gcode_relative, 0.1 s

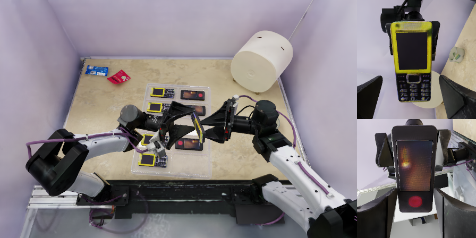R 178 -77 276, 22 97 -12, -26 -6 -96, 55. L 202 -35 272, -25 -96 12, -23 -6 -97, 86. Camera -111 11 859, 48 -1 -88, 0 -100 1

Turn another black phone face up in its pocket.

T1 G91 G1 X0.0 Y0.0 Z0.0 A0.0 B0.0 C0.0 S41.3
T2 G91 G1 X0.0 Y0.3 Z0.9 A-0.2 B0.0 C0.0 S86.7
